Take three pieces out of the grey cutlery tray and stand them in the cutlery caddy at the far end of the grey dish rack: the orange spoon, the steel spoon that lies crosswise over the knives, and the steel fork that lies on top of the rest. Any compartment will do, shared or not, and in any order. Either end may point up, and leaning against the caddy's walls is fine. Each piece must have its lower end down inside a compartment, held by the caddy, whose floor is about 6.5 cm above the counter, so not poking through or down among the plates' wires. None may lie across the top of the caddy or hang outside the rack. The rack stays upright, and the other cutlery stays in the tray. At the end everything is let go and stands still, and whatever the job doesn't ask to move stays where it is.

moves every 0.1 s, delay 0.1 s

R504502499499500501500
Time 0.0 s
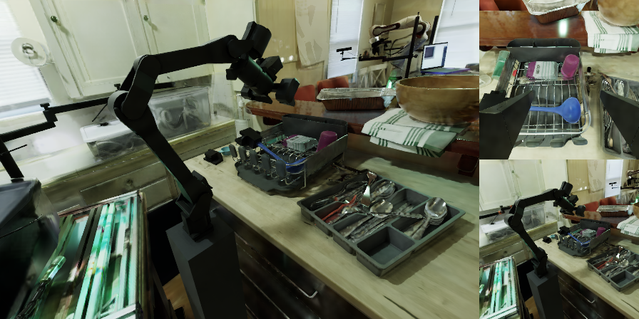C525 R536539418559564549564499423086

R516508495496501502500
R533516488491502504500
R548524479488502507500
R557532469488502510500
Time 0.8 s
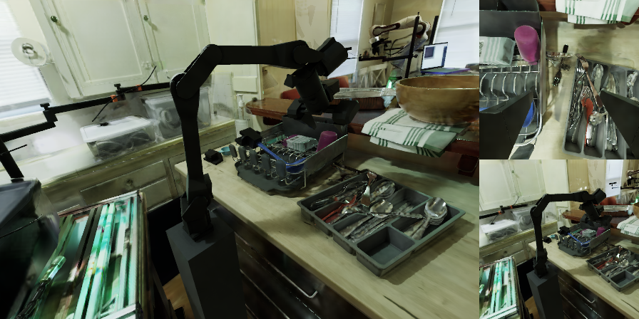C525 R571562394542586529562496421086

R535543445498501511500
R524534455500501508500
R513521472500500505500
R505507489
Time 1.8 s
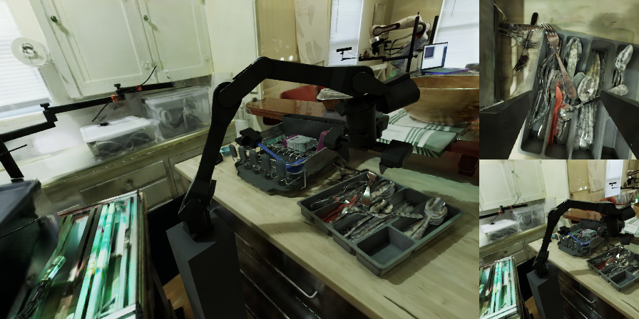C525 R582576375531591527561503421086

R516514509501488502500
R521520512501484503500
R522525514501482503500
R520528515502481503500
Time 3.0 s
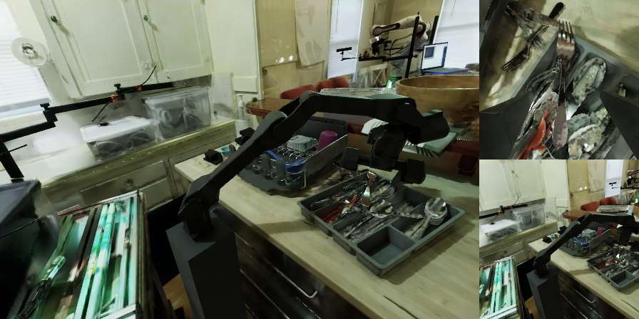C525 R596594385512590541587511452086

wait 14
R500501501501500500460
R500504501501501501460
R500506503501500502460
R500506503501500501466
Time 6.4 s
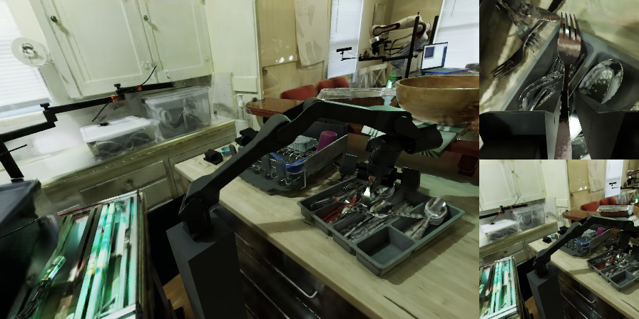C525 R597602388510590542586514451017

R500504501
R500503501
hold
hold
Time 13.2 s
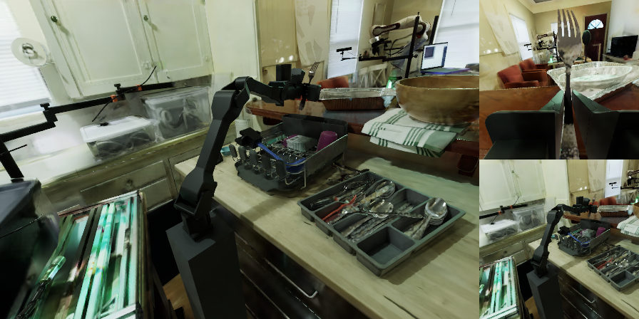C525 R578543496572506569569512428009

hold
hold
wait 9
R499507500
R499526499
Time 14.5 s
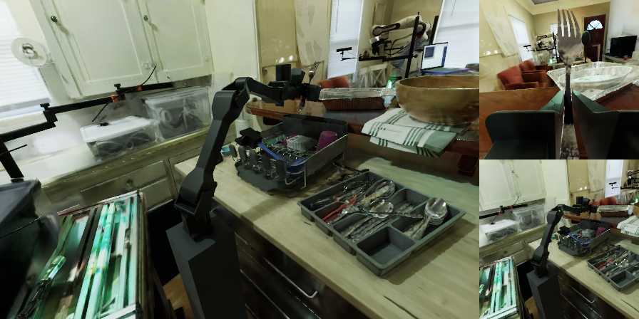C525 R578544496572506569568512428009

R496544498
R494554495
R492550493
R493533494
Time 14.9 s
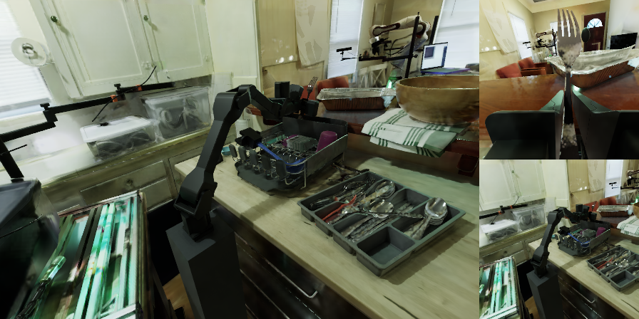C525 R575563493572506569568512428009

R497513497
R499502499
hold
hold
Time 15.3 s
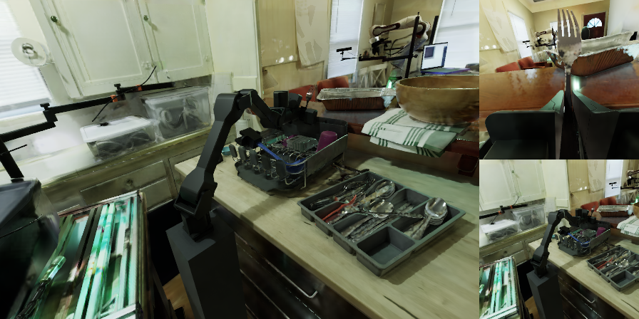C525 R575566492572506569568512428009

hold
R500500500500500500528
R500500500499500500528
R500500500500500500518
hold
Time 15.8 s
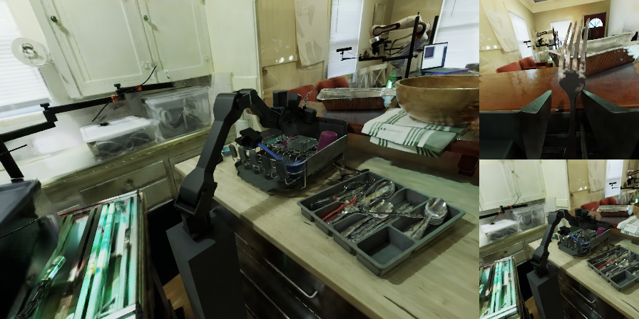C525 R574565493572506569568512428038

hold
hold
hold
hold
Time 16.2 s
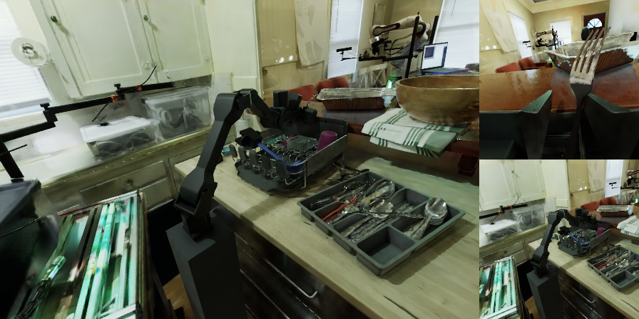C525 R575565492572505569568512428037

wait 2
R500499500
R501496499498500501500
R501491498497500501500
R502485496496500502500
R501478494496500502500
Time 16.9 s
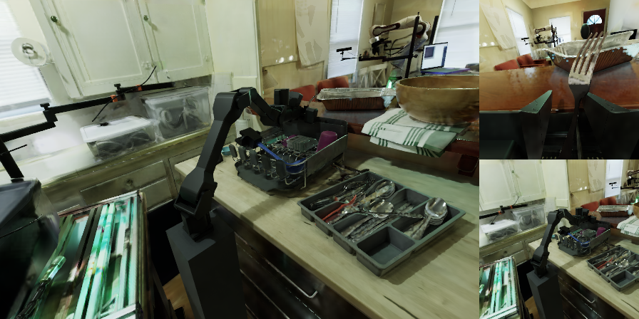C525 R575563491572510568568511427037

R501476492495500503500
R499473490494500504500
R498470486493500505500
R496468482492500505500
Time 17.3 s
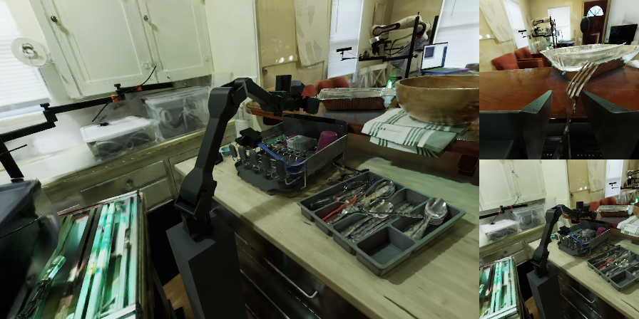C525 R575553487572520567567508426037

R493467479492500505500
R490468476492500505500
R487467473493500505500
R485467471493499505500
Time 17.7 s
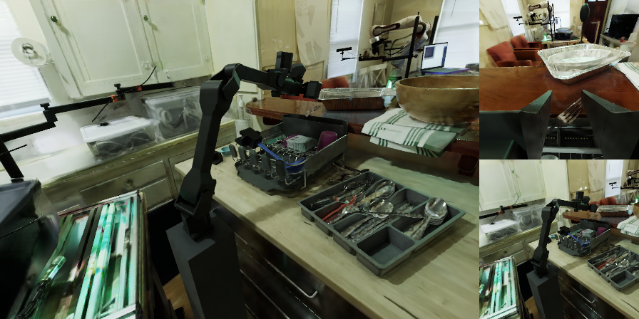C525 R572540478570532564566505425037

R482469469492499505500
R480471468493500505500
R479474468493500505500
R479477469494500505500
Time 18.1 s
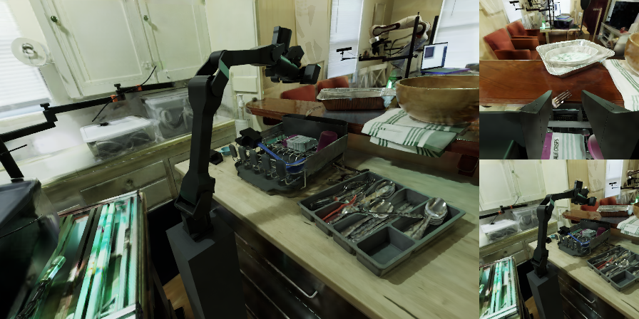C525 R565529465567544560566502425037

R479480470495500505500
R481484474496499504500
R484488479496499503500
R488490484497500502500
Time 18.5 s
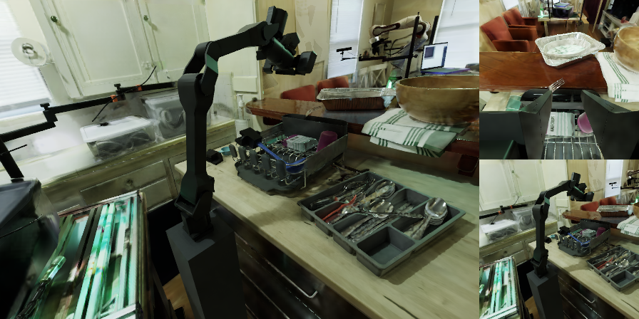C525 R557522454563552557567501426037

R492494491
R496495496
R499498499
hold
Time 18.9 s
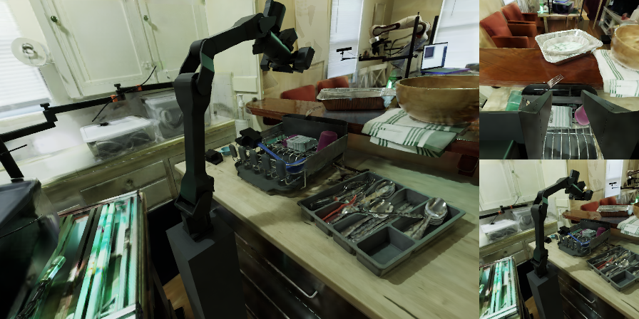C525 R555520452563553557567500425037

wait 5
R506507496498501501500
R520525484493503503500
R538550466487505507500
R551574445482508512500
R552589426480509517500
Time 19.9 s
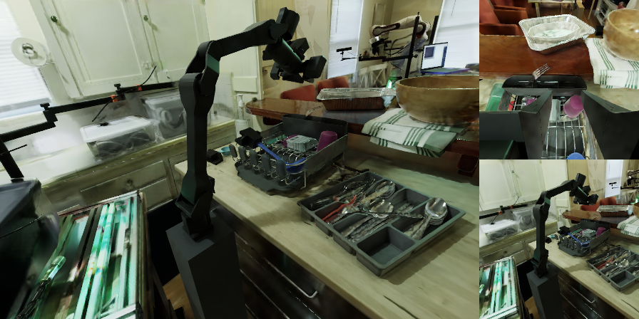C525 R568536439561566543562495421037

R545596410481510521500
R531596400483510524500
R514591398487509525500
R500581405492508524500
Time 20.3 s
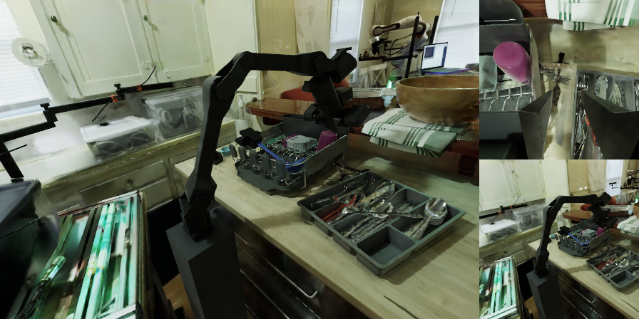C525 R581573400540590517552493415037

R489567419496507521500
R485550440498506517500
R489529466499503510500
R495511487500501504500
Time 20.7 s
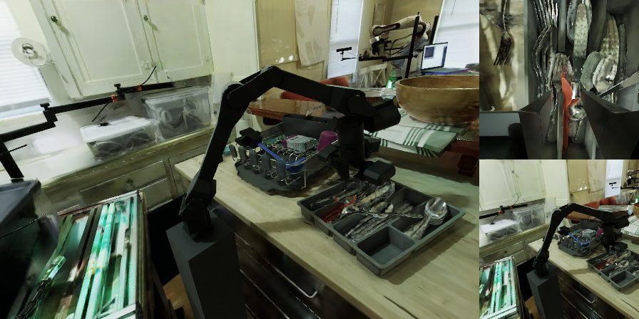C525 R576594374519598511545501411037

R499502498
hold
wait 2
R501504501500500500495
R502507501500500500495
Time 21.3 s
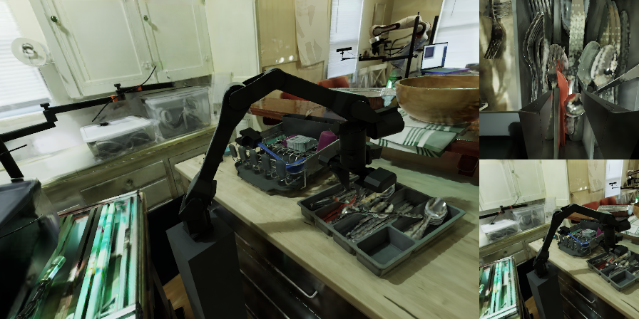C525 R576594374518598511545502411033

R501509502500500500492
R501508501500500500495
R502507501500500500495
R501506501
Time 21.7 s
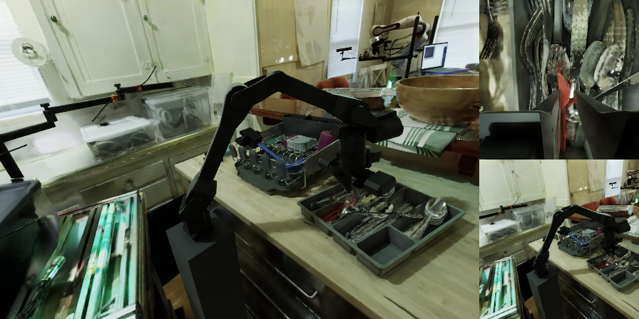C525 R576597375518598511546502411023

R501505501
R501505501
R501505500
R501504501
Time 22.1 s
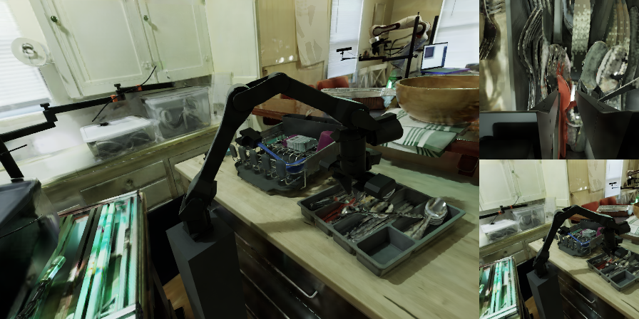C525 R577599375518598511546502411023

R501505501
R501505500
R501505500
R500506501
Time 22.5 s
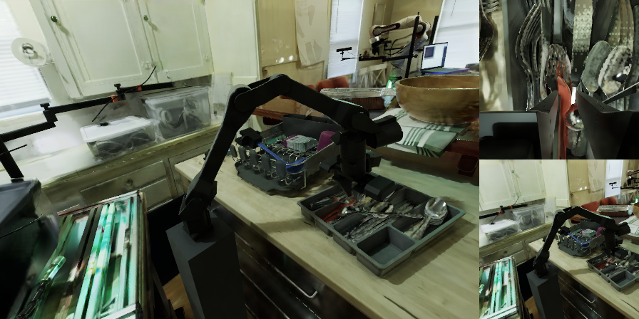C525 R577601375518598511546502411023

R500505501
R501505500
R501505501
R501504501
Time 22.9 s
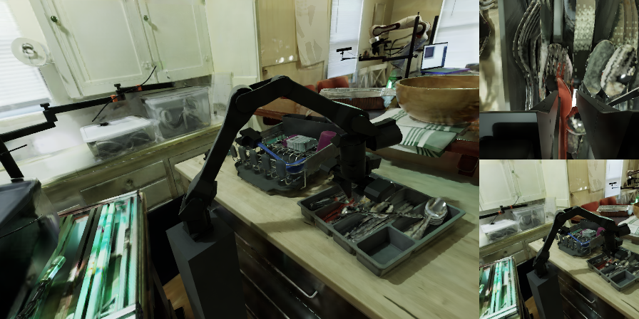C525 R577602375518598512546502411023

R500502500
hold
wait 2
R500500500500500500495
R500500500500500500495
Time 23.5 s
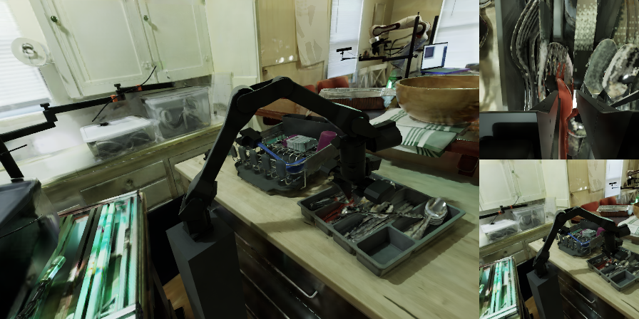C525 R577603375518598511546502411022

R500500500500500500492
R500500500500500500494
R500500500500500500493
R500500500500500500495
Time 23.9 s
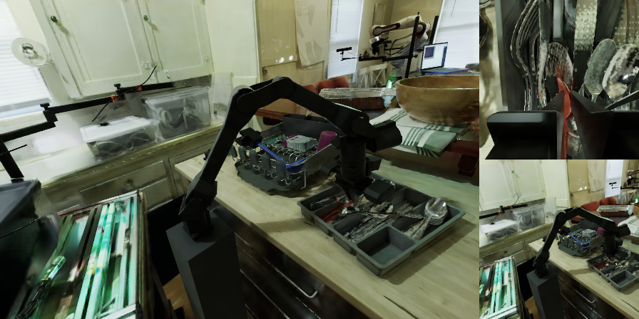C525 R577603375518598511546502411007

R500500500500500500495
R500500500500500500495
R500500500500500500495
R500500500500500500495
R500494500500500500506
R500488500
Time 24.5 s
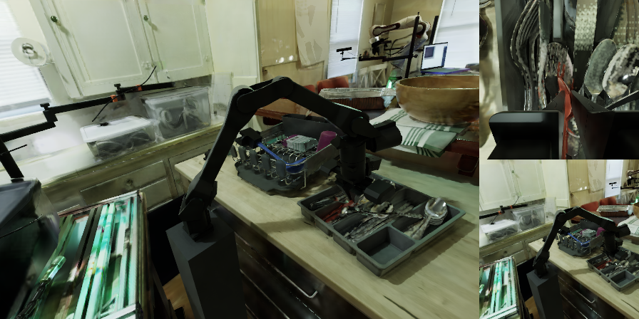C525 R577603375518598511546502411005

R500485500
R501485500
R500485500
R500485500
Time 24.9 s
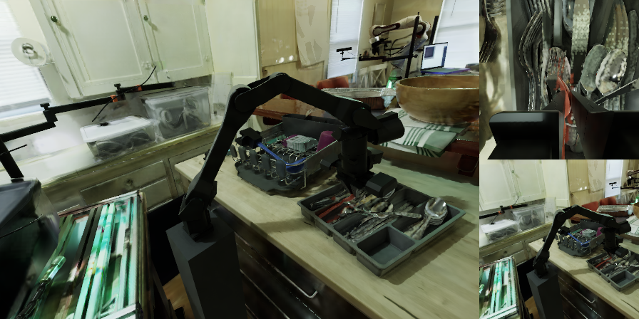C525 R578597375518598511546502411005

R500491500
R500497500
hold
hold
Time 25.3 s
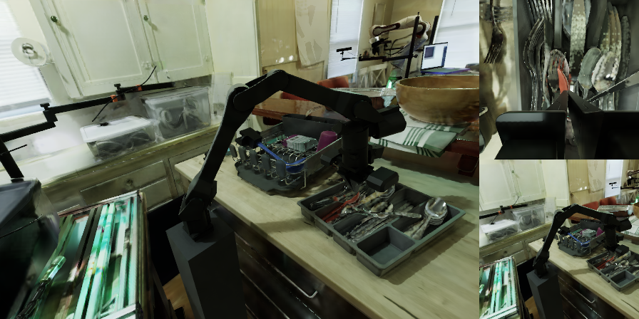C525 R577594375518598511546502411000

hold
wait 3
R500500500500500500526
R500500500500500500526
R500500500500500500513
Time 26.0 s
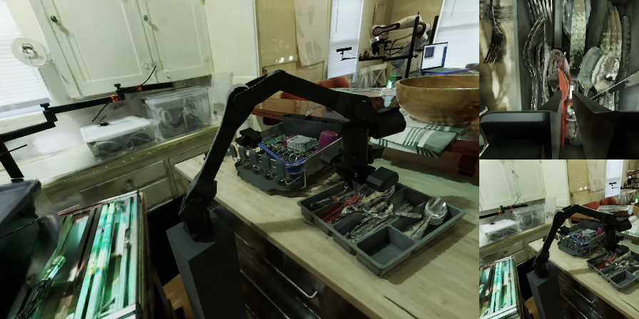C525 R577594375518598511546502411029

hold
hold
hold
hold
